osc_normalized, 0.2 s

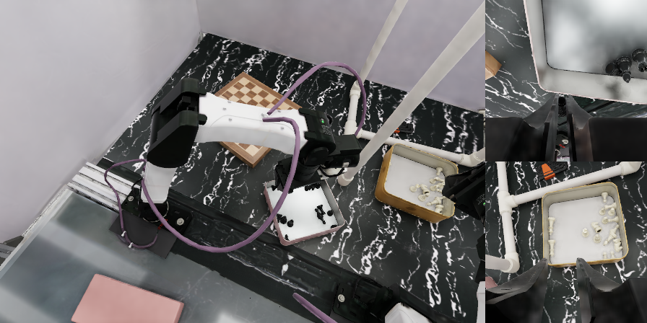R 269 -321 236, 90 -1 -43, -8 -98 -16, 30. L 183 10 90, 15 2 -99, -75 -65 -13, 8. Camera -120 -10 712, 45 20 -87, 42 -91 1

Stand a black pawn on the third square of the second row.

[0.000, 0.000, 0.000, 0.000, 0.000, 0.000, 0.36, 0.063, 0.097, 0.033, -0.085, -0.109, 0.018, 0.99]
